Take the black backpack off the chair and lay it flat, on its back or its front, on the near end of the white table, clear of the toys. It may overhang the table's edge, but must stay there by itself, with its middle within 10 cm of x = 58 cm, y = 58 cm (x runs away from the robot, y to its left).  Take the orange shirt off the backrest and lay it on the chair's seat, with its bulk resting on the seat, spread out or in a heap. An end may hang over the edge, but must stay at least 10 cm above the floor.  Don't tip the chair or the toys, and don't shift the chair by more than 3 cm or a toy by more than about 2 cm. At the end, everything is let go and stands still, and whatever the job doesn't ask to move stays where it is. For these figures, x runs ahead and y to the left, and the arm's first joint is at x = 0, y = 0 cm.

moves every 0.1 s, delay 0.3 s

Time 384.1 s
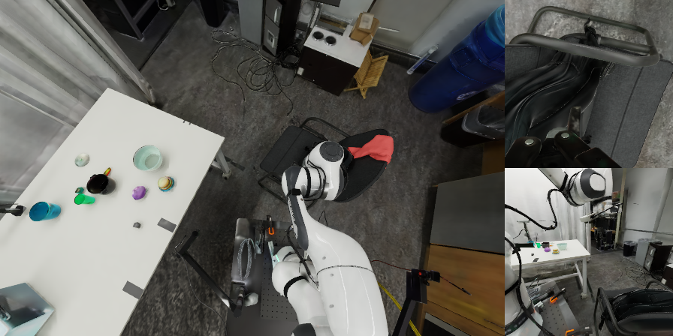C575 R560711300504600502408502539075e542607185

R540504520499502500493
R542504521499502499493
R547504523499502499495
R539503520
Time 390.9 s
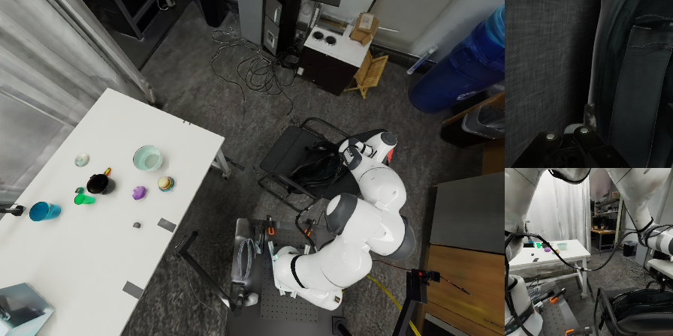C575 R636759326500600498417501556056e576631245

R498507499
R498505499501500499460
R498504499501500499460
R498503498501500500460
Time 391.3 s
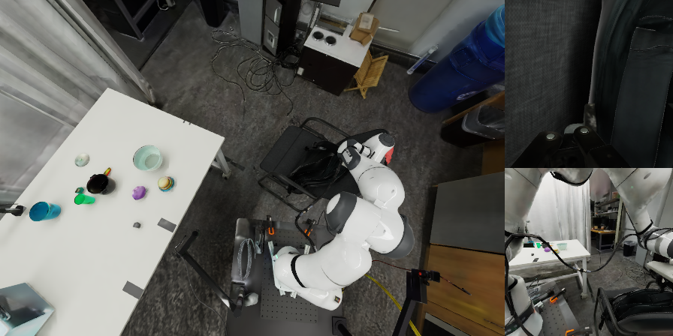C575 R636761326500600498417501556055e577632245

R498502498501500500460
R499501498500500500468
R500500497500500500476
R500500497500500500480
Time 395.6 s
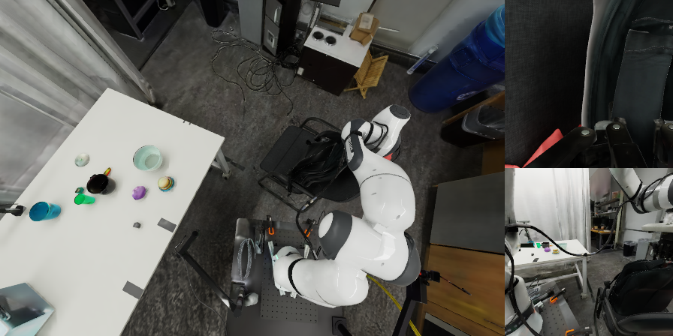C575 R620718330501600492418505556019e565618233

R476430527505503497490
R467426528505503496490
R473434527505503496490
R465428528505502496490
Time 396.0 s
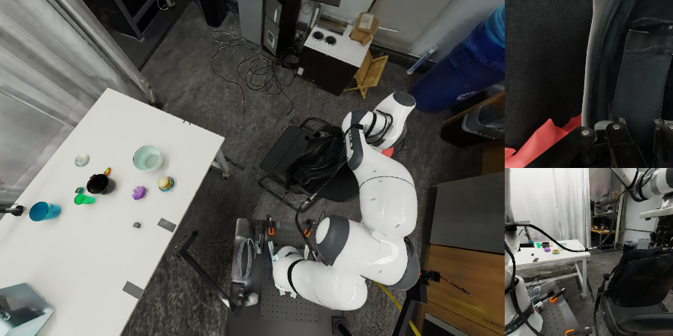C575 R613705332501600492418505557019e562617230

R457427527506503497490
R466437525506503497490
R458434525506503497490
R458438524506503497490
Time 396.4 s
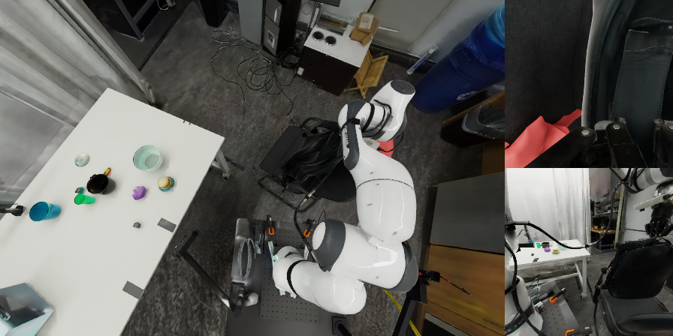C575 R604696335502600492418506557019e560615229

R455439523506503497490
R453441523506503497490
R464447521506503498490
R464448521506503498490
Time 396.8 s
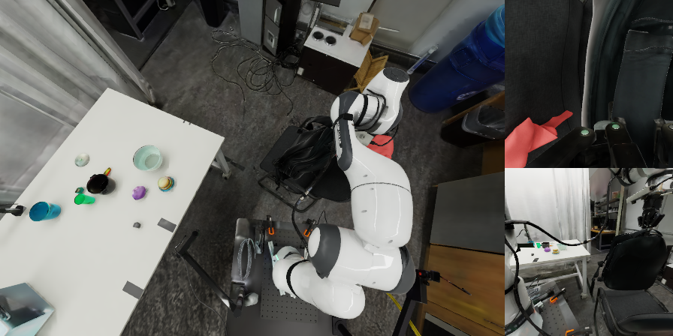C575 R593688337502600492419506558020e557614228

R463448520506503498490
R458446521507503498490
R463449521507502498490
R460448520507502498490
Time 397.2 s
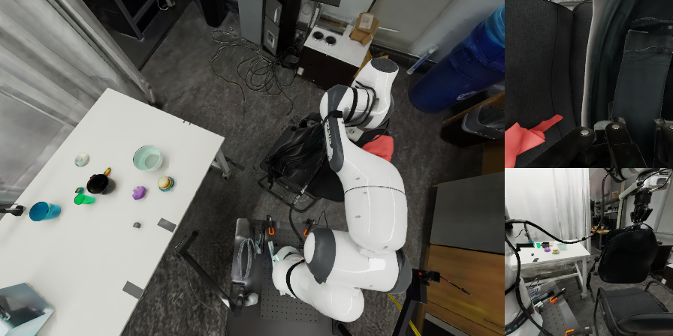C575 R582682338502600491419507559020e554614227

R458448520507503498490
R454448519507503498490
R462452519507503498490
R459452519507503499490
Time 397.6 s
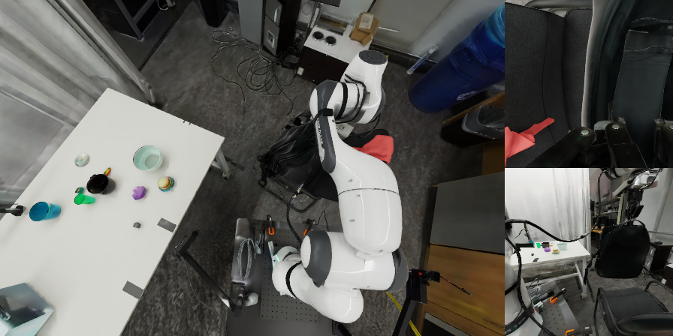C575 R570677339502600491420507559020e552613227

R457453518508503499490
R453452518508503499490
R461455518508503499490
R458455517508503500490
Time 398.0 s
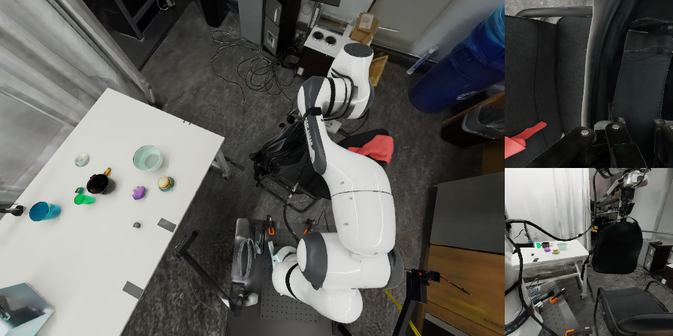C575 R560674340502600491420507560020e550613227

R456456516508503500490
R451456516508503500490
R459458516508503500490
R456459516508503501490
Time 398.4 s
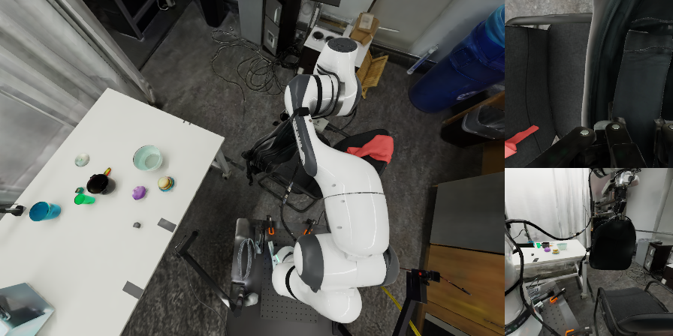C575 R548670341502600492421507560020e548613227

R454460516508503501490
R449460516508503501490
R457462517508503501490
R454463517508503502490
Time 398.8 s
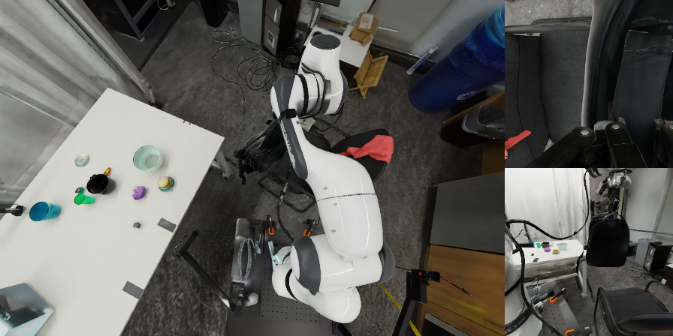C575 R537668340502600493421506561020e545613227

R452465517508503502490
R447466517508503502490
R454467518508503502490
R451468518508503503490
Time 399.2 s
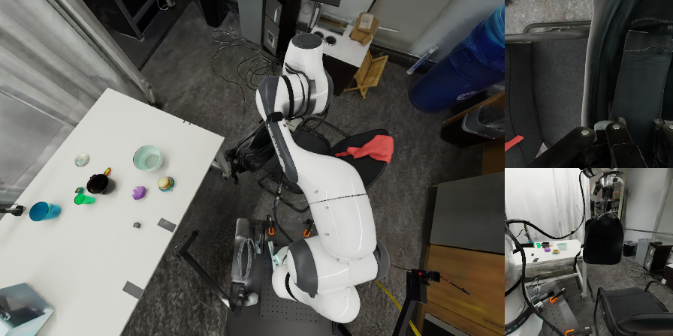C575 R525667339502600493421506561020e543613227

R450469519508503503490
R445470519508503503490
R452469519508503503490
R450470519509503503490
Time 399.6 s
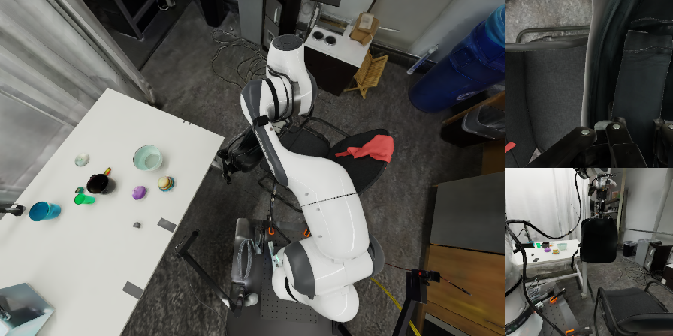C575 R514667338502600494422505562019e541614227

R448470519509503504490
R444470520509503504490
R450470521510503504490
R447470522510503504490
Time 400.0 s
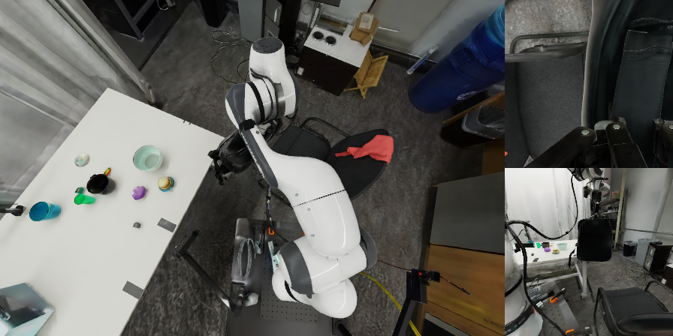C575 R504668337501600494422505562020e539615229

R445470522510504505490
R441470522510504505490
R448470523510503505490
R445470522510503505490
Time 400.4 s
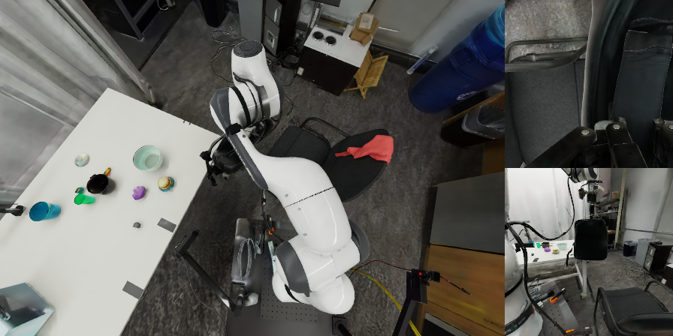C575 R491669336501600494422504563019e536616231

R443471522510503506490
R438471522511504506490
R446470522510504506490
R443470522510504507490
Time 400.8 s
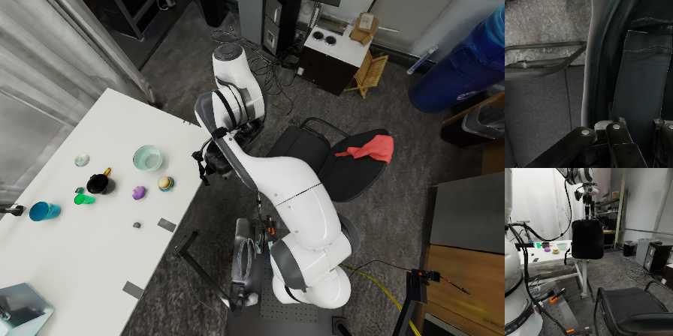C575 R480670336501600495422504563019e532618233

R441471521510504507490
R438472521510504507490
R437478525510503507490
R438483528511503508490
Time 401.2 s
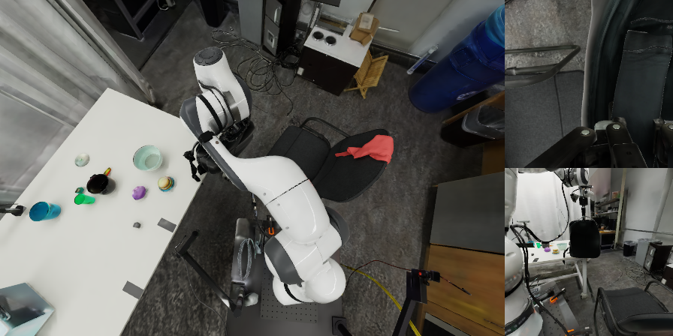C575 R468671336500600497423502564019e528621236

R451481529510503508490
R461485532510504508490
R470485534510504508490
R473486534510504508490
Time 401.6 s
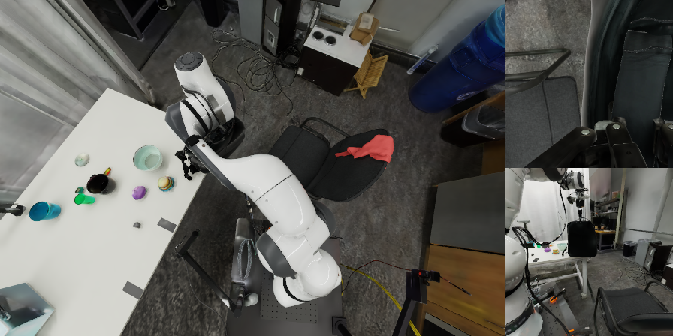C575 R457675337499600498423500564019e525624239

R475485530509503508490
R476486528508503507490
R476489527508503507490
R476491529508503507490
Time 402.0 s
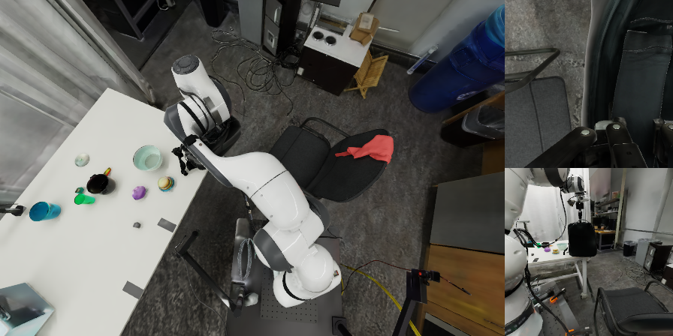C575 R454677340497600501423497564019e523626241

R475494530508503507490
R475496531508503507490
R474498532508503507490
R474501533508503507490
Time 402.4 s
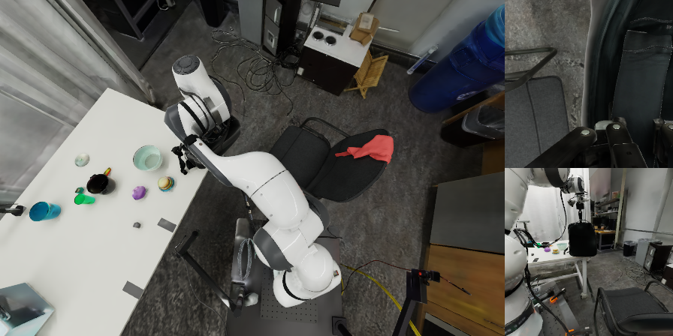C575 R454677341497600501423497564019e523626241

R474502532507503507490
R475501531507503507490
R475501530507502507490
R475501529507502507490
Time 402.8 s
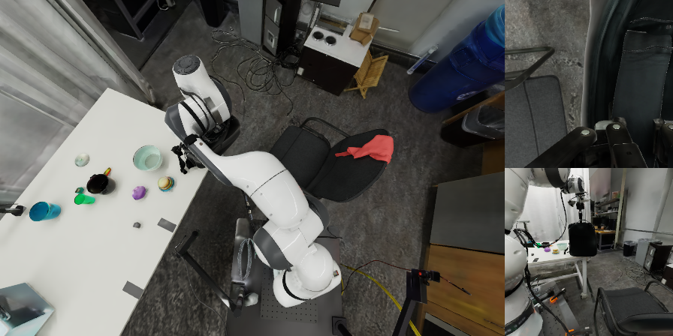C575 R454677342496600502424496564019e523626242

R475501529507502507490
R475501528507502507490
R475501528506502507490
R477500525506502506490
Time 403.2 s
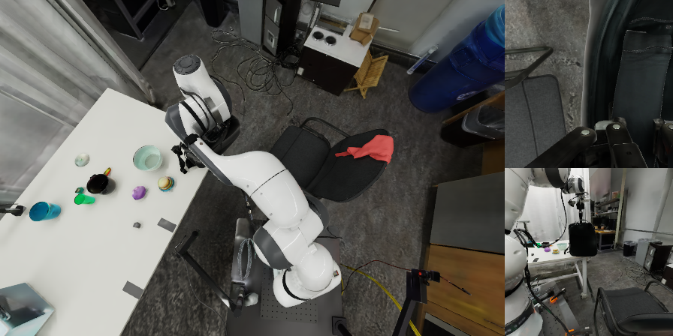C575 R454678343496600503424495564020e523627242

R479498522505502505490
R481497518504502504490
R486494512503501503490
R490492508502501503490
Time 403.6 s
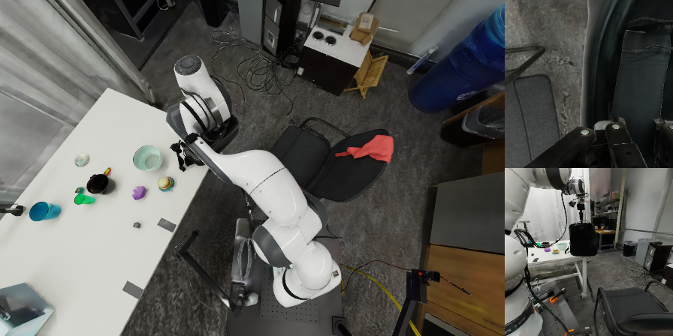C575 R451679347493600506424491565020e522628244

R493491506502501502490
R493491505502501502490
R494491504
R496490503
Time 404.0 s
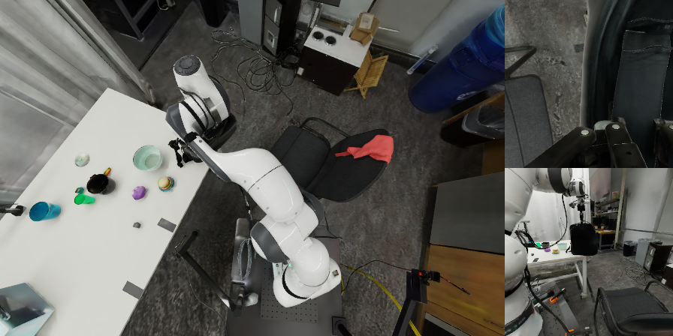C575 R449680349492599507425490565020e521630245

R498490501
R500489499
R501489498
R502489498
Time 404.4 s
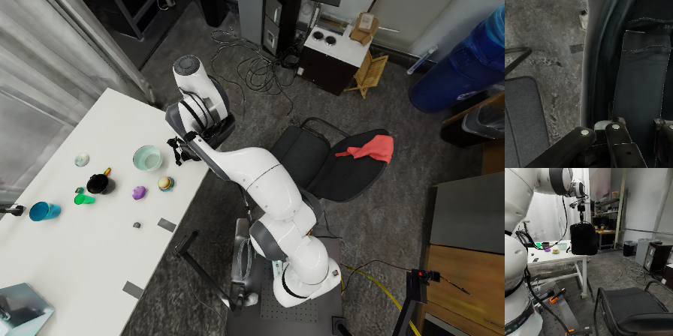C575 R447680350491599507425488566020e521631246

R503489498
R503490498
R504491497
R504493496
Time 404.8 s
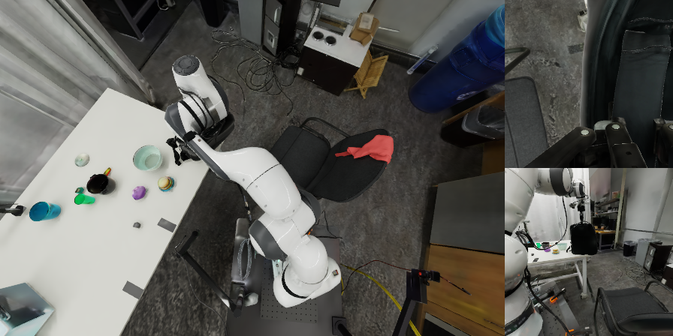C575 R447680350490599508425488565020e520631246

R504496495
R504498495
R504499495
R504500496
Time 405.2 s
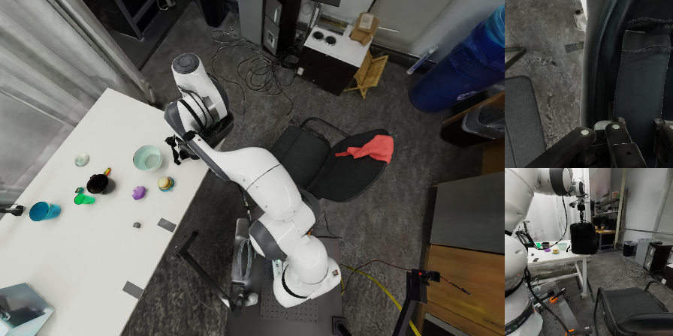C575 R447678351490599509426486565020e520631246

R503501497
R502502498
R502502499
R502502499
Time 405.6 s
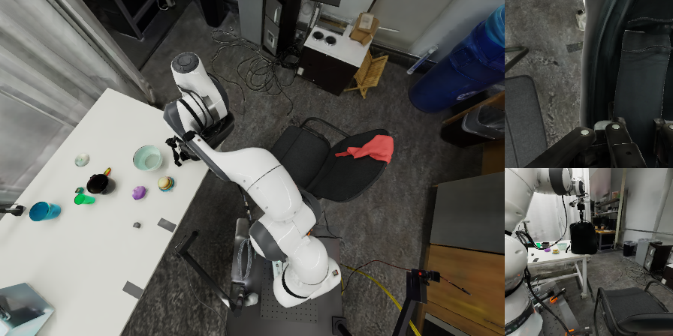C575 R447677350490599508426487566020e520631246

R501502499
hold
hold
hold
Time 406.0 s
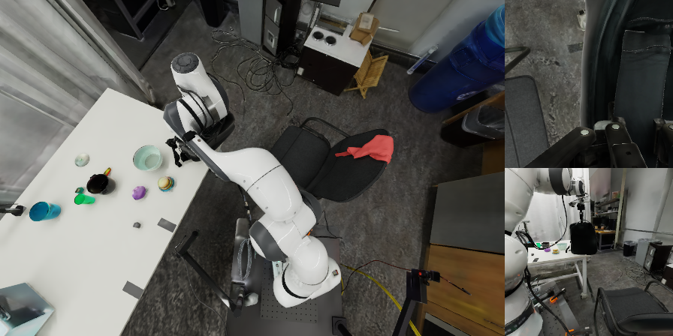C575 R447678349491599508425488566020e521631246

R500499502
R500499502
R499500502
R499500502
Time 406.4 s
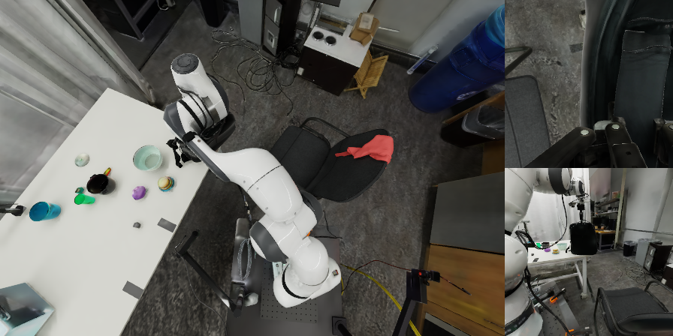C575 R448678349491599508425488566020e521630245

R499500502
R506506495502500503490
R514511488504500505490
R523517478506500508490
R532520467506499509490
R530517464504498507490
R533519459505498507490
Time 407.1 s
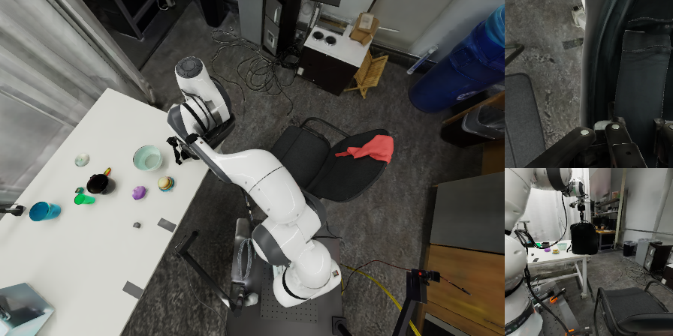C575 R450681350486598514427480566020e526624239

R532520459506498508490
R527519463506498508490
R529523463507498509490
R530525462507498509490
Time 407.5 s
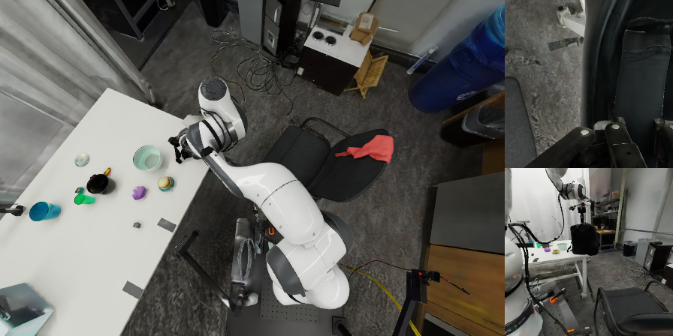C575 R458685344480596519429472564020e532615227

R526523467506498508490
R527525466507498508490
R528528466507498508490
R522523473505497506490
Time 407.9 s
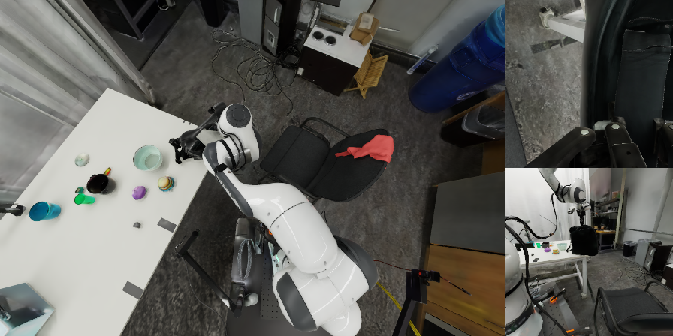C575 R465691336471592527432460562020e537610214

R522525473506497506490
R522527473506497507490
R522530472507497508490
R521531472507498508490
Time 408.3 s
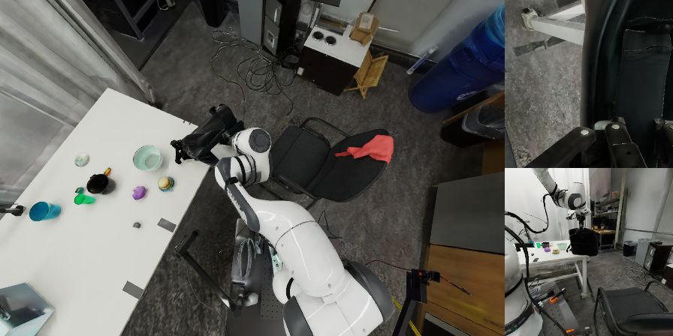C575 R472696330464587534436450559020e539607203

R516530473506498507490
R513529475506498506490
R508528478506497506490
R505528481506497505490
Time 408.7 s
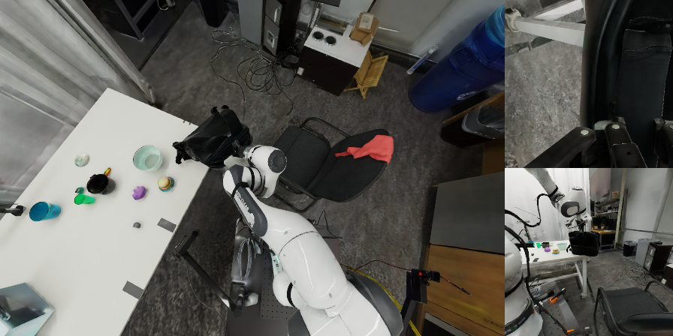C575 R480705323455579542443439555020e541607198

R500527484506497505490
R496527487506497505490
R491527491506497506490
R487528495506497506490
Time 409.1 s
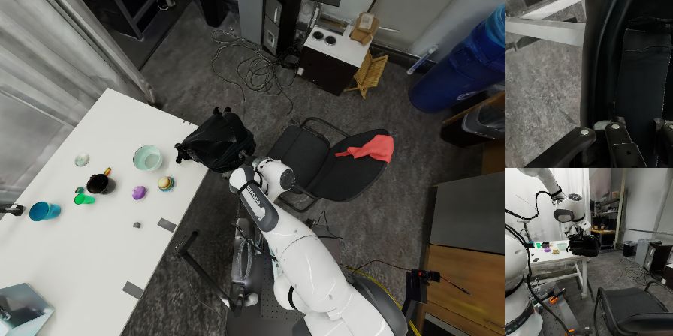C575 R484712318451573548448432551020e543607197

R481529499506497506490
R477531503506496507490
R471533507507496508490
R467536511508496509490
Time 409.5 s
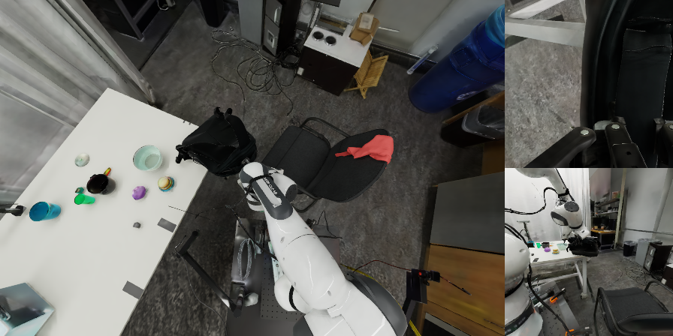C575 R486718314448567553453426548020e542607199

R462540515509497510490
R459541518510497510490
R456542521511498511490
R455544522511499512490
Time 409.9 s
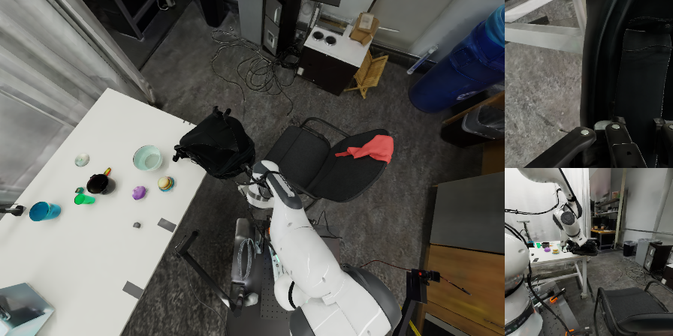C575 R481726313443559557458419542020e540608205

R464535520508499509490
R465536521509500509490
R464538521510501509490
R470531519508501508490
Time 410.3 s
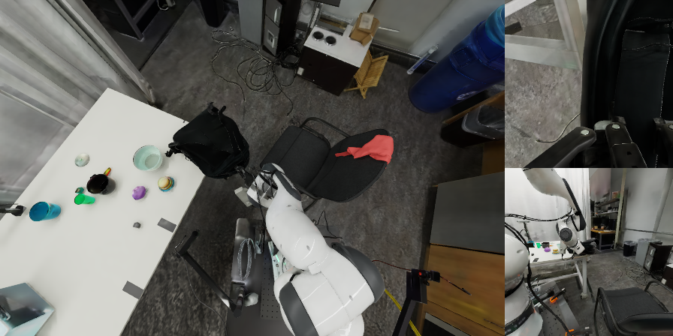C575 R473735314438549561465413535020e536610215

R468535518509500509490
R468535517509500509490
R471531515508500508490
R473531514508500508490
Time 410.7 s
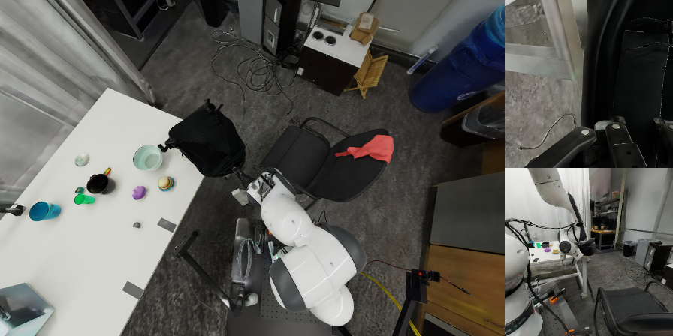C575 R467743317436539566473408528020e531615227

R475529512508500507490
R477527510508500507490
R479523509506500506490
R481521508506500505490
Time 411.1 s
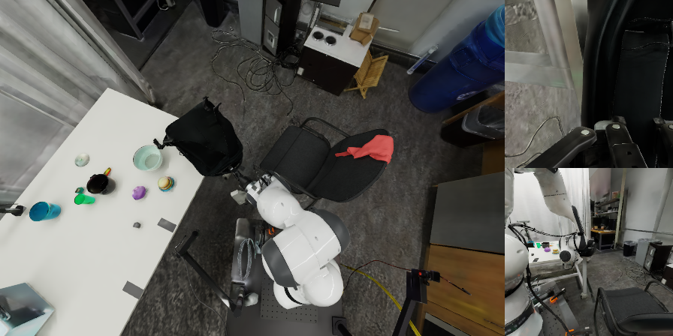C575 R464749318434532568478405523020e528620235

R483518507505500505490
R484517506505500505490e497525529
R485517506505500505490e499525529
R487514506505500504490
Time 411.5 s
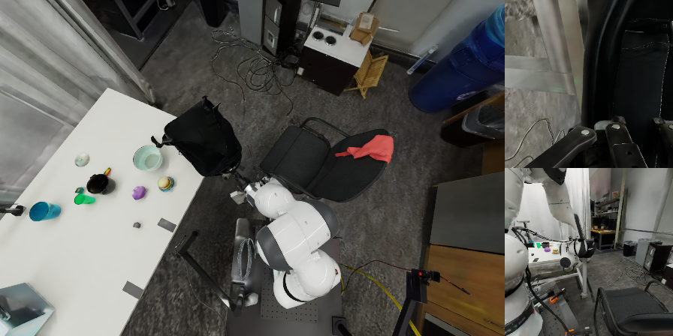C575 R462754319433527569482404519020e526625241

R488514506505500504490
R489514505505500505490
R489512505504499505490e505521525
R489510505503499504490e506519522
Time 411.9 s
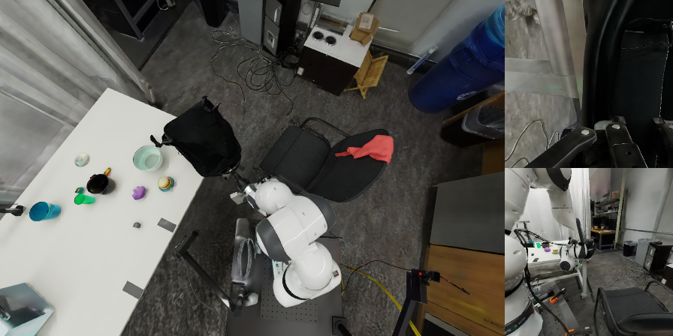C575 R461757319433524570483403517020e526628245

R490507505503499503490
R490506505503499503490
R490505505503499503490
R490505505502499503490
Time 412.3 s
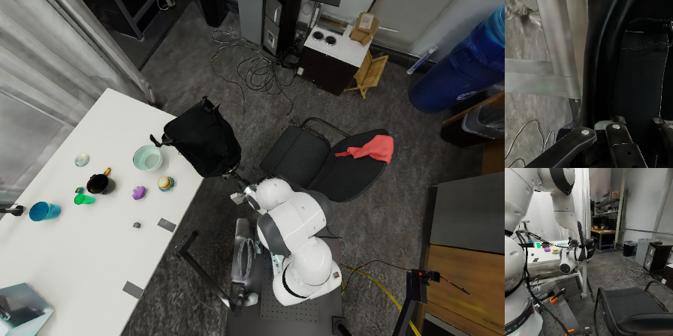C575 R461759319433522571485402515020e527630248

R491504504502499503490
R492503503
R494501501
R496499499
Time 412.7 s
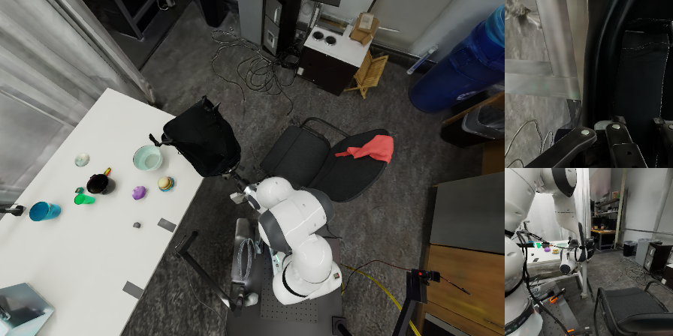C575 R459760320432520571486402514020e527632250

R498497498
R499496497
R499496498
R500496498
